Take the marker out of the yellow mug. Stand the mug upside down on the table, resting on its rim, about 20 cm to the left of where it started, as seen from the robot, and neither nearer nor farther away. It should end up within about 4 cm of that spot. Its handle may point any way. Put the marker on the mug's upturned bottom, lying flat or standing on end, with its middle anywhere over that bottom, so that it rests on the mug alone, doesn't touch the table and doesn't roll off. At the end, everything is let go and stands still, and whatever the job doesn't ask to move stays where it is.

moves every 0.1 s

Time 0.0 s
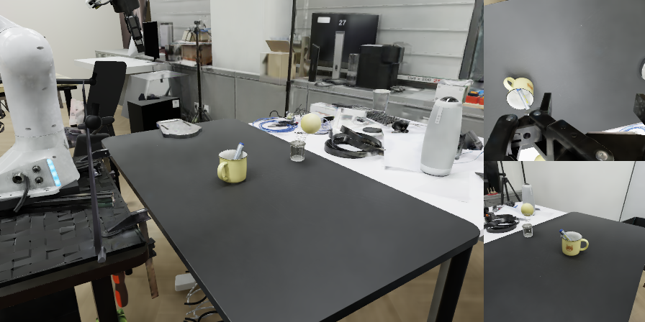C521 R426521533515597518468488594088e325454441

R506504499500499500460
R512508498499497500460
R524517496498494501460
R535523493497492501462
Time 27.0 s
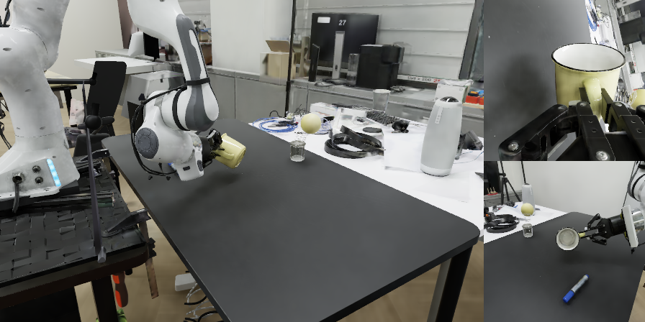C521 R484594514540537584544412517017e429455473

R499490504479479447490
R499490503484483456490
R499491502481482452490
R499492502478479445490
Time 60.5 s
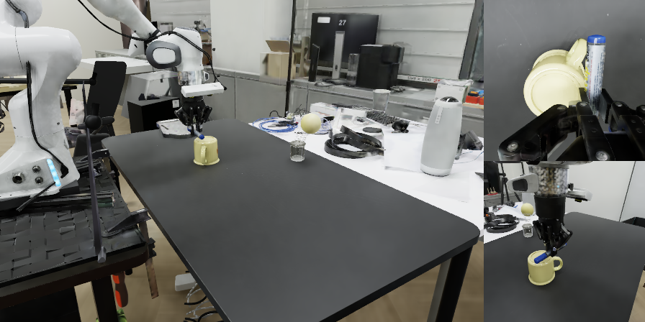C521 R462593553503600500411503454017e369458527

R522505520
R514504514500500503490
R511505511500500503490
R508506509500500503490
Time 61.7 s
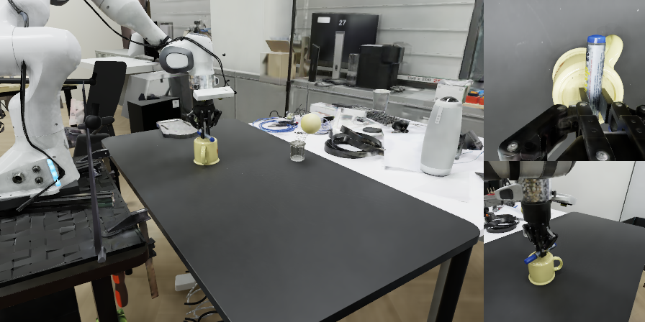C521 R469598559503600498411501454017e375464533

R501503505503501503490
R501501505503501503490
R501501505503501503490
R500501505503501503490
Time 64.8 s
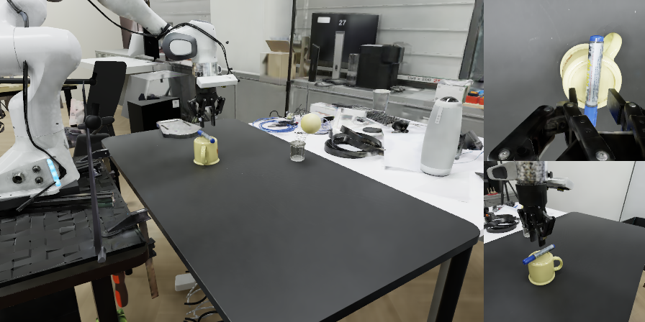C521 R471586560502600499412501452039e373461530

R491468498501502502500e501470471
R491482497501503502500
R492490496501503502500
R494494497
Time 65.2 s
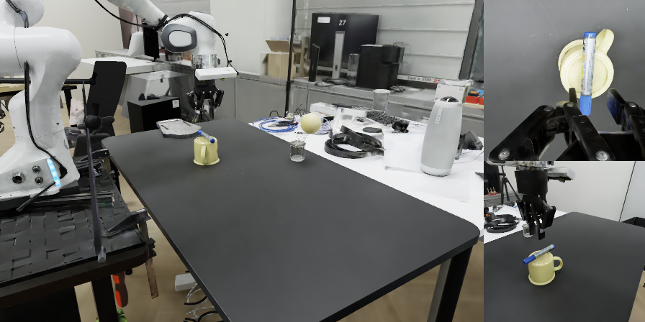C521 R470581560500600500412500453039e373456526

R495495498
R496494499
R497495500
R498495500
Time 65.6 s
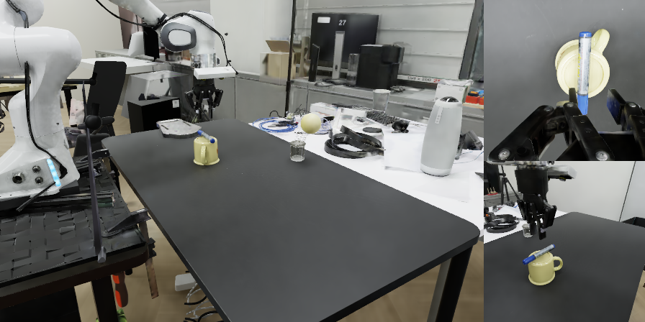C521 R469580560500600499411499454039e373455524

R500497500
hold
hold
R502501499
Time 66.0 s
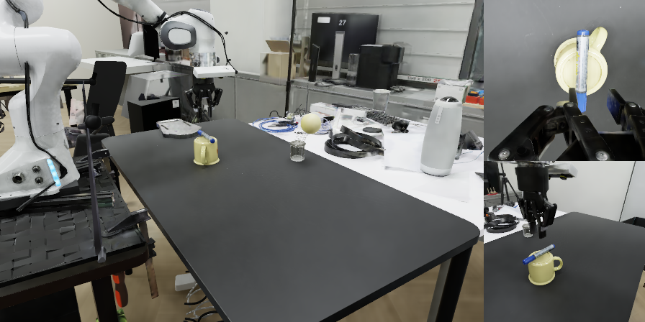C521 R468579560499600500411499455039e374454523

R502501500
R502501500
hold
hold
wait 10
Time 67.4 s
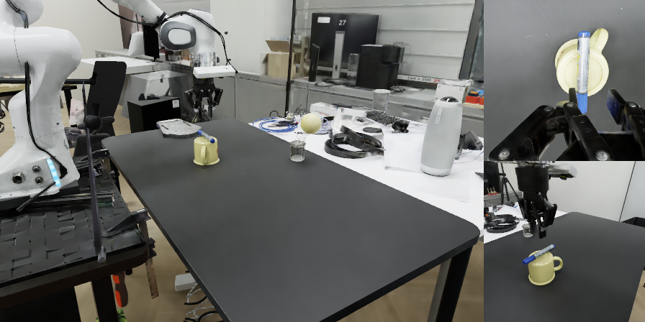C521 R469579560500600500411500455039e374454523

hold
hold
hold
hold
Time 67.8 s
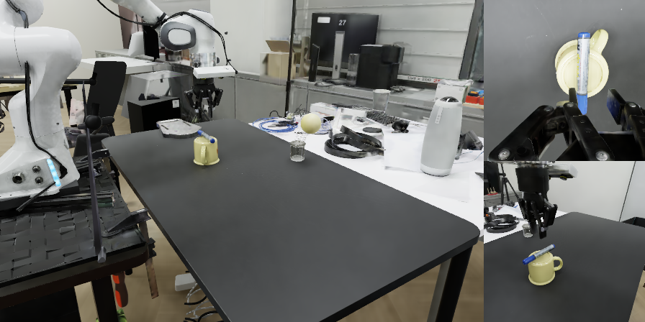C521 R469580559500600500411500455039e373454523

done
